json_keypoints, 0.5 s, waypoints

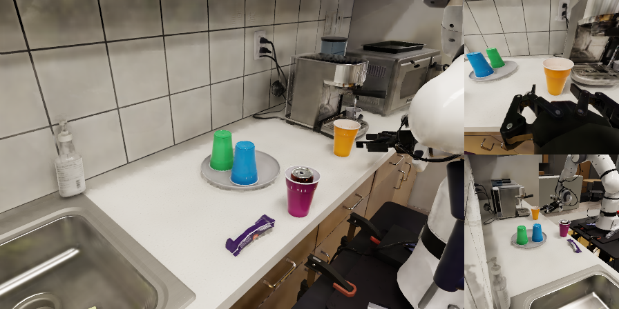R 353 -462 210, 97 5 -26, 4 -100 -3, 86. Camera 5 545 654, 61 -65 -46, -73 -69 0
{"arm": {"points": [237.1, -468.4, 240.8, 350.6, -409.4, 211.5, 355.3, -515.5, 208.8]}}

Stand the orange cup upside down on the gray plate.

{"arm": {"points": [235.8, -482.0, 227.0, 352.4, -428.1, 199.9, 352.8, -534.7, 199.2]}}
